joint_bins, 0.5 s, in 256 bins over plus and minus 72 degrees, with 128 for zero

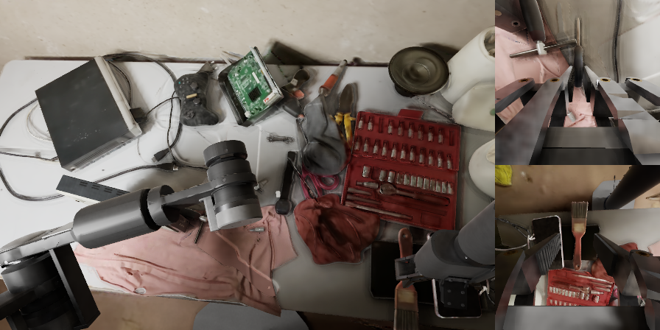R joints -13 50 12 -105 89 105 -114, 325 -347 133, -19 -9 -98, 2 100 -10, 50. L joints -130 -113 157 -66 -26 108 -138, 456 22 22, 2 13 -99, 92 -39 -3, 13. Camera 301 -100 734, 34 12 -93, 10 -99 -9

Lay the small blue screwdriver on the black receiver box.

128 128 128 128 128 128 128 179 124 128 130 133 124 124 128 8
